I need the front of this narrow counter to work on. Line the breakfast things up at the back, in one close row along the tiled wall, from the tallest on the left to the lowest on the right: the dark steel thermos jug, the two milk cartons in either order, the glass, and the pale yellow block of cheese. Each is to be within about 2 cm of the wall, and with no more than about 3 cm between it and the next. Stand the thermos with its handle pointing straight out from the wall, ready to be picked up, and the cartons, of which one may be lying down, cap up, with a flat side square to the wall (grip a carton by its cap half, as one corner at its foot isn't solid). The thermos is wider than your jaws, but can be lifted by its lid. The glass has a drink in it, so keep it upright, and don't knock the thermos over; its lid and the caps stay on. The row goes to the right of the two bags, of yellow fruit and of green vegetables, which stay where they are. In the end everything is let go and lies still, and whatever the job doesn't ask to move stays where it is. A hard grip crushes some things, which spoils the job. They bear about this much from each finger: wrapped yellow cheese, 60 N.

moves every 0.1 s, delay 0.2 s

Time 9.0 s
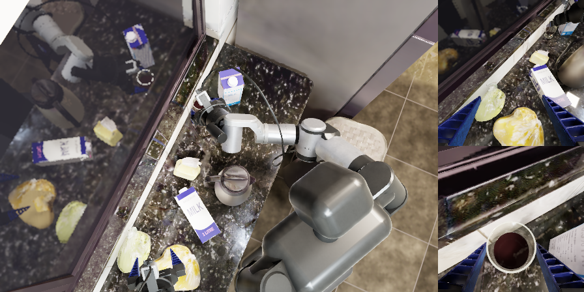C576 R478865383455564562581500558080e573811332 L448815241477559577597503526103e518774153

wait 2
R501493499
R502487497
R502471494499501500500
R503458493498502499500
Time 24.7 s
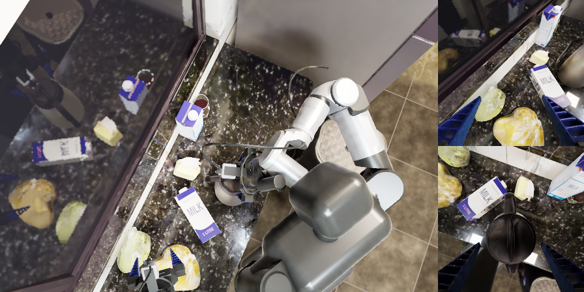C576 R511820301457590500500500600103e578759349 L448815241477559577597503526103e518774153

R499506500499493500500
R499505500500496500500
R499504501
R498502501500500500460
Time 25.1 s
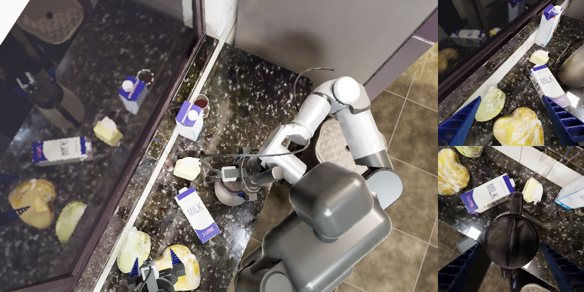C576 R511823301458590495488500599103e580762351 L448815241477559577597503526103e518774153

R499501500500500500460
R499500500500500500460
R499500500500499500460
R499500500500499500460
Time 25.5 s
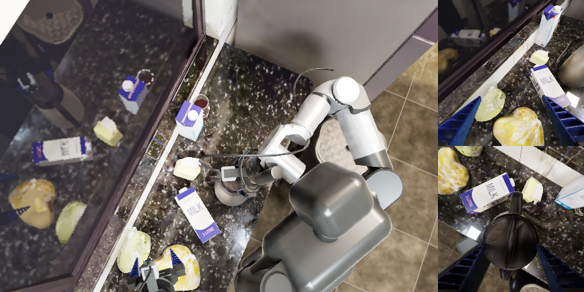C576 R511823301458591495488500599084e580762351 L448815241477559577597503526103e518774153

R499500500500500500460
R500494500
R500488500
R498481500
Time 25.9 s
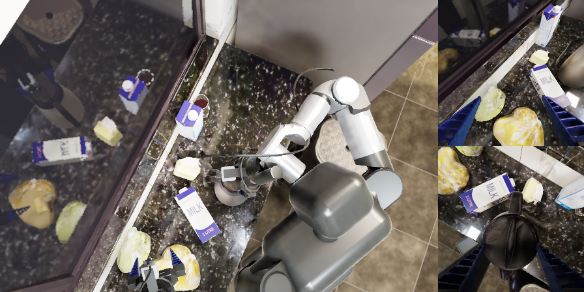C576 R511823301459591495488500599084e580762351 L448815241477559577597503526103e518774153

R495476500
R495483501
R496492501
R497495501
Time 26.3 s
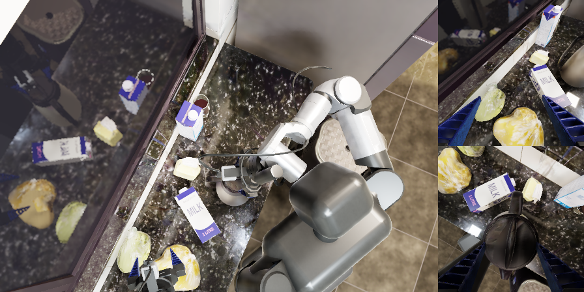C576 R512818301460591495488501599084e580759350 L448815241477559577597503526103e518774153

R497495501
R497495501
R498496500
R499498500
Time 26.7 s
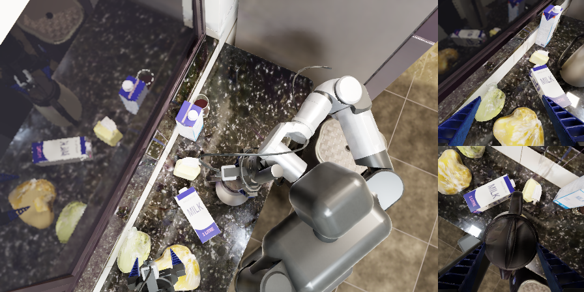C576 R511817301459591495488500599084e580759350 L448815241477559577597503526103e518774153

hold
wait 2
R500499498500497501490
R501499496500494501490
R501500494500494500490
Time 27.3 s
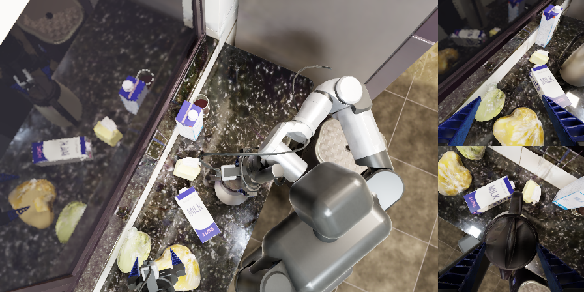C576 R511816301458591494486500599084e580759350 L448815241477559577597503526103e518774153

R502501494500494499490
R503501490499489499490
R503501487499486500490
R503501485499484500490
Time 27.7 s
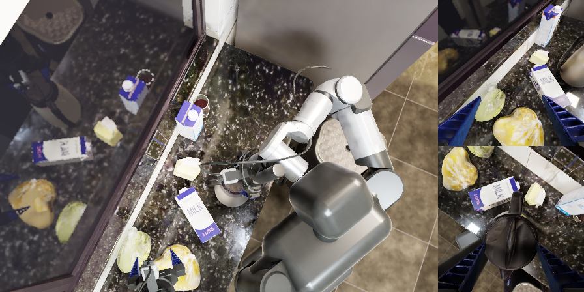C576 R511816299459591490476499597084e580759351 L448815241477559577597503526103e518774153

R504501484499482500490
R504501483499482499490
R503500483499482499490
R504500484499482500490
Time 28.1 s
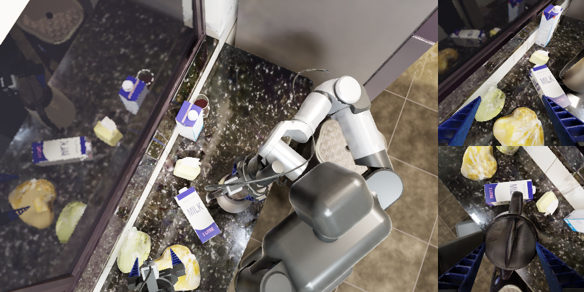C576 R513816292463591479449500586084e580762351 L448815241477559577597503526103e518774153

R504501485500482500490
R504501484500482499490
R504501483499482499490
R504500483499483499490
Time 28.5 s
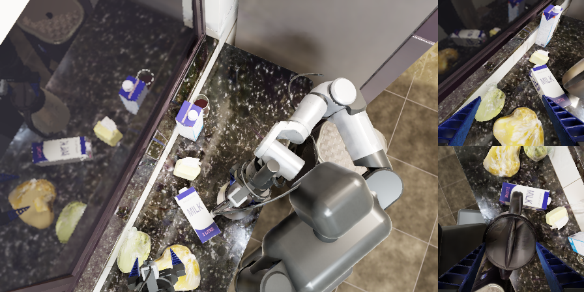C576 R514816286469591471429499571084e577764350 L448815241477559577597503526103e518774153

R505500484499483499490
R505500484499482499490
R504500484499482499490
R504501483499482499490
